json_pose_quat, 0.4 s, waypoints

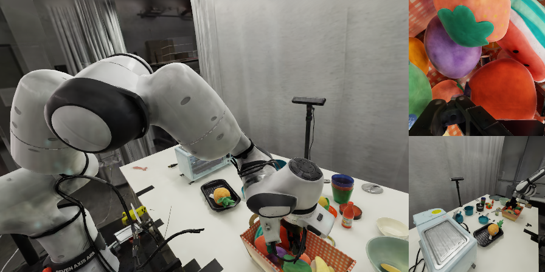R 546 -289 76, 19 24 -95, 59 75 31, 70. Camera 121 -551 636, 51 80 -33, 80 -58 -16
{"arm": {"position": [0.546, -0.289, 0.076], "rotation": [0.051, 0.322, 0.934, 0.149], "gripper": 0.070}}

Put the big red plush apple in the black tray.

{"arm": {"position": [0.527, -0.286, 0.167], "rotation": [0.048, 0.332, 0.931, 0.147], "gripper": 0.030}}
